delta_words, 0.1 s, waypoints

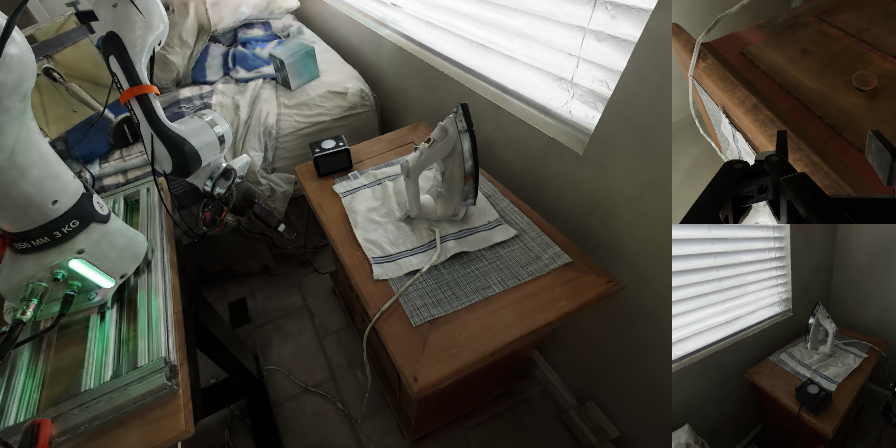R -187 561 489, 72 55 -43, -23 77 59, 60. Camera 832, -11 73 67, 99 15 0

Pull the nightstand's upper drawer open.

R right 29 down 97 near 3 tipaway 2 cw 2 tipright 1 close 1
